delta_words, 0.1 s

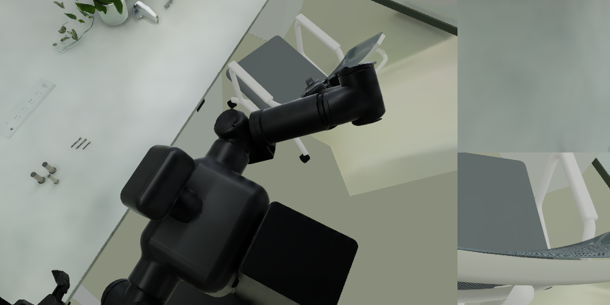R 324 1165 777, 12 75 65, 57 48 -66, 35. L -573 1161 74, -57 61 55, 68 -2 73, 108. Camera 1272, 0 92 40, 100 0 0

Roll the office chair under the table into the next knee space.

R left 3 up 2 away 20 tipaway 1 ccw 2 close 35
